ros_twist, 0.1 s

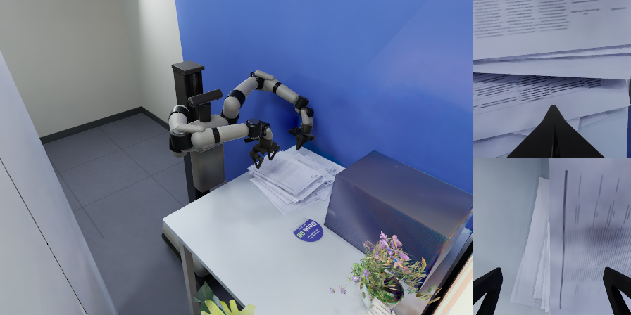R 367 86 133, 1 -1 -100, -14 99 -1, 89. L 340 358 83, 3 -41 -91, -100 -5 -1, 0. Base. Camera 1161 -730 933, -64 52 -56, 63 77 0

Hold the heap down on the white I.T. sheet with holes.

right_twist: {linear: {x: 0.000, y: 0.000, z: 0.000}, angular: {x: 0.00, y: 0.00, z: 0.00}}
right_gripper: {position: 0.089}
left_twist: {linear: {x: 0.000, y: 0.000, z: 0.000}, angular: {x: 0.00, y: 0.00, z: 0.00}}
left_gripper: {position: 0.000}
cmd_vel: {linear: {x: 0.050, y: 0.009}, angular: {z: 0.00}}
